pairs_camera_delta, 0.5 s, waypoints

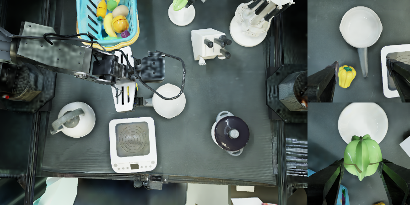R 91 -336 642, -10 11 99, 69 72 -1, 43. L -30 -38 548, 46 16 87, 5 98 -20, 70. Camera 706, 0 -10 -99

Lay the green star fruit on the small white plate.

R: position x=+2 y=-2 z=+63 rotation rx=+0.1 ry=+0.0 rz=+0.6 grip=-10 | L: position x=+40 y=+15 z=+6 rotation rx=+2.8 ry=-20.9 rz=+1.7
